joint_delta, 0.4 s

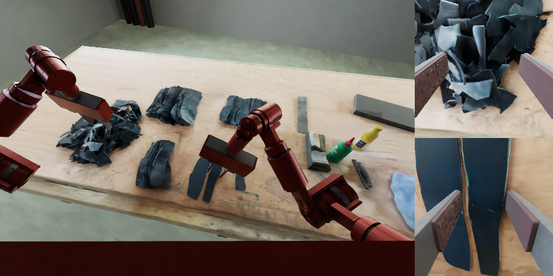R joints 143 -105 -116 -73 21 111 61, 435 -36 21, 13 23 -96, -34 -90 -26, 43. L joints -141 -70 133 -95 -35 113 -26, 578 398 124, 24 11 -96, -27 -95 -17, 67. Torso joints 588. Base. Head 0 52. Camera 113 -2 616, 63 0 -78, 0 -100 0

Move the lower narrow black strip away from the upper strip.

R500500500500501500499504 L500500500500500500500499 B500500500 E500499
